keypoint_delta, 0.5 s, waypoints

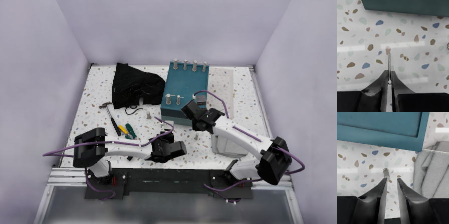R 143 841 415, 10 80 59, 99 -12 0, 17. L -14 909 352, 11 63 77, 99 -6 -9, 3. Camera 979, -1 87 50, 100 1 0

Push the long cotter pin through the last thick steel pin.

R498501499495499501504498501 L442413543566491474578500480
